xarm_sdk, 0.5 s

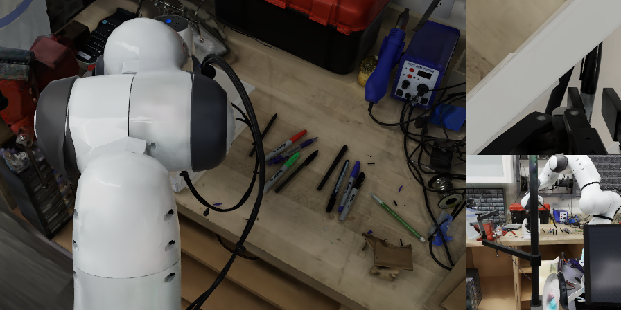R 538 347 35, -2 -2 -100, -69 73 0, 21. Camera -100 -195 1072, 52 33 -79, 54 -84 0
arm.set_servo_cartesian([537.9, 346.8, 35.4, 179.8, -1.7, -136.7])
arm.set_gripper_position(205)

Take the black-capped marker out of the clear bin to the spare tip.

arm.set_servo_cartesian([539.4, 349.1, 17.5, 180.1, -0.2, -137.7])
arm.set_gripper_position(203)
